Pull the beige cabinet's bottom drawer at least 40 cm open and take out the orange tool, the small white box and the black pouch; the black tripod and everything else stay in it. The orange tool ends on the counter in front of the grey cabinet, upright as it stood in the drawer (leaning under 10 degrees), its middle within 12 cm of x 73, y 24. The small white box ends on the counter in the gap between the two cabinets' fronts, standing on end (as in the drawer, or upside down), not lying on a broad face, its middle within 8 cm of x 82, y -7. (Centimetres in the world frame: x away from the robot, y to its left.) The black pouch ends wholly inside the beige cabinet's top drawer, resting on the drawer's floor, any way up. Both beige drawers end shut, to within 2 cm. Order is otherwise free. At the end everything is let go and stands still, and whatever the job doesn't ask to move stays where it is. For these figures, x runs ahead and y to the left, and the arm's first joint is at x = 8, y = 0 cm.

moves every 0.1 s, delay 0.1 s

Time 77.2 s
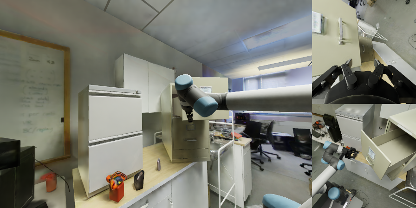C498 R553517424532559574491580440072

R396564492473517521500
R397568497475522524500
R400573503479527528500
R401576507482532531500
R403578511484535533500
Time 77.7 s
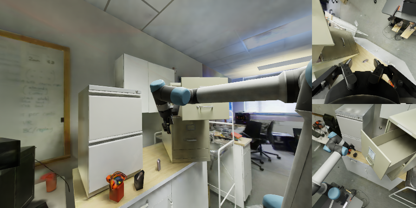C498 R522536423526583549464555425072

R404579513486538535500
R405580515487538535500
R406581516488538535500
R414584518489534531500
R421586519490530528500
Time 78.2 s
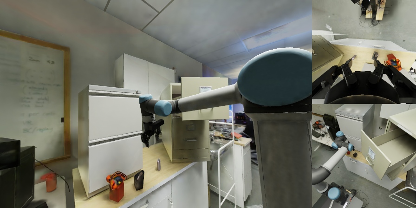C498 R494560427508595529423525441072

R436587520492523522500
R449587520494518516500
R463584519496512511500
R474580518498508507500
R484560513499504504500
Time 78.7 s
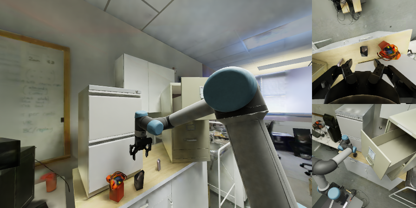C498 R475584433493597522409502459072

R492541508499502502500
R497525505
R499514502
R501508501
R501506501
